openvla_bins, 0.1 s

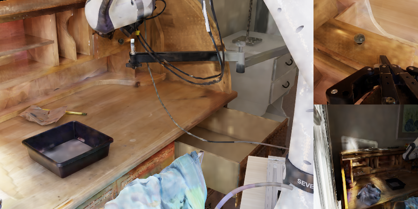R -154 -226 1276, -19 40 90, -53 72 -44, 0. Camera 715, 0 -91 -40

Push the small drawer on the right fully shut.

128 128 128 129 129 128 1
